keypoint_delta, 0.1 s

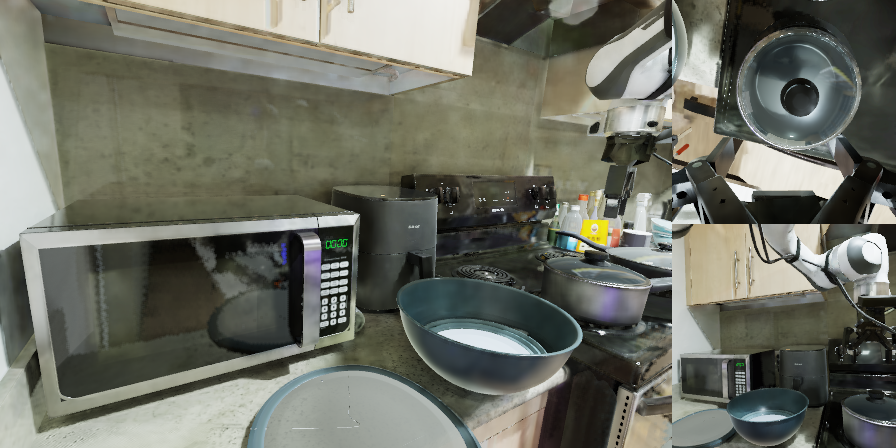R 585 97 674, -3 100 -1, 74 3 67, 88. Camera 375, 1 19 98, 100 -3 0

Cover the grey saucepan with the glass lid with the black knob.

R497495496508503505504498496
